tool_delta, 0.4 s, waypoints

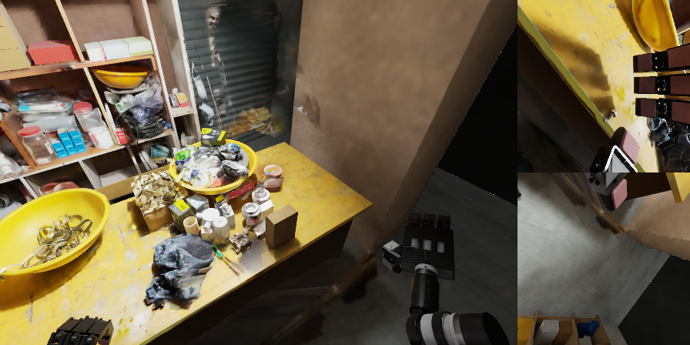R 458 671 418, -21 62 76, 97 6 21, 117, tips -37 85 167, 69 210 227, 67 239 202, 64 257 170. L -409 778 213, 73 37 57, 59 10 -81, 44, tips -21 -100 154, -24 -142 157, -30 -164 133, -34 -183 108. Base. Camera 815, 0 62 78, 100 0 0

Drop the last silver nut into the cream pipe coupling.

R500500500t499500499m500500500r499500500 L497499498496504511499t500500500i500500500m501501499r500501500 B500500500
